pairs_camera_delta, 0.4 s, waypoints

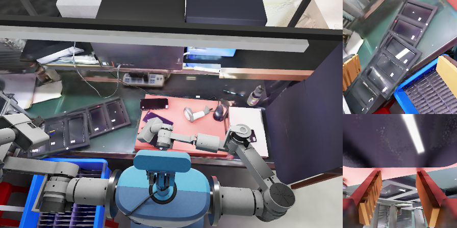R -171 99 1172, -52 13 84, -49 76 -42, 31. L -497 49 809, 6 -11 99, 75 67 2, 68. Camera 1151, 0 -48 -88

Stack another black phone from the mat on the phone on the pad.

R: position x=+18 y=+12 z=-5 rotation rx=-0.5 ry=-0.2 rz=-3.6 grip=+1 | L: position x=+0 y=+0 z=+0 rotation rx=-0.1 ry=+0.0 rz=+0.0
